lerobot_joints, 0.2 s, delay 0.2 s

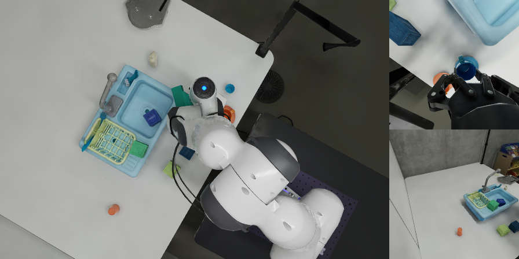R joints -6 37 -16 -132 37 164 84, 440 -226 71, 0 0 -100, 69 -73 0, 58. Camera 391 -66 1319, 1 -4 -100, -88 -48 1
{"j1.pos": -5.5, "j2.pos": 36.7, "j3.pos": -16.0, "j4.pos": -131.7, "j5.pos": 36.7, "j6.pos": 164.0, "j7.pos": 83.5, "grip.pos": 66}

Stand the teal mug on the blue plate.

{"j1.pos": -8.6, "j2.pos": 40.2, "j3.pos": -15.3, "j4.pos": -128.2, "j5.pos": 36.8, "j6.pos": 163.7, "j7.pos": 80.9, "grip.pos": 20}
